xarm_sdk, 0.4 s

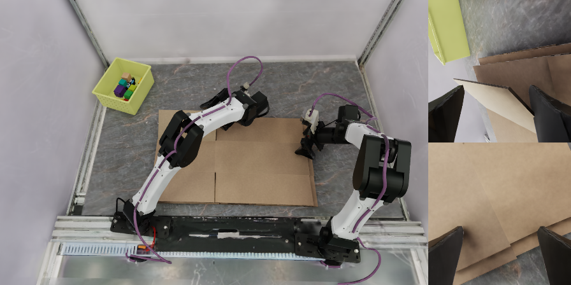R 365 -226 33, 25 76 -60, 94 -33 -1, 85. L 422 123 90, 56 63 -54, -22 -51 -83, 74. Camera -166 -6 977, 46 10 -88, 13 -99 -4
right.set_servo_cartesian([364.5, -225.8, 33.0, -178.6, -52.9, 69.7])
right.set_gripper_position(850)
left.set_servo_cartesian([422.4, 123.0, 90.3, -123.0, -8.6, -36.5])
left.set_gripper_position(733)

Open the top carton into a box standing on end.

right.set_servo_cartesian([359.2, -229.4, 22.5, -177.2, -50.4, 68.6])
left.set_servo_cartesian([373.6, 108.8, 135.5, -126.7, 8.8, -51.4])
left.set_gripper_position(738)
